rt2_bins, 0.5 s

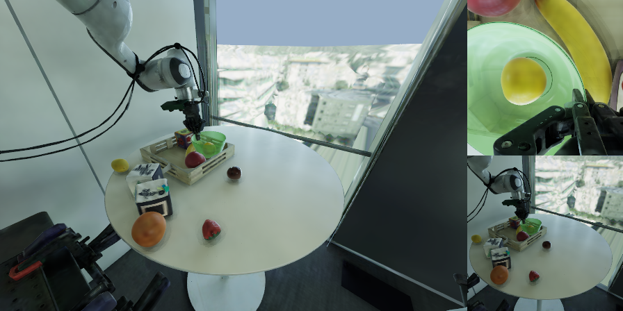R 715 160 74, 0 -19 -98, -1 98 -19, 4. Camera 240 -365 377, 72 48 -50, 57 -82 3

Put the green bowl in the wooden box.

0 128 128 127 128 128 127 179
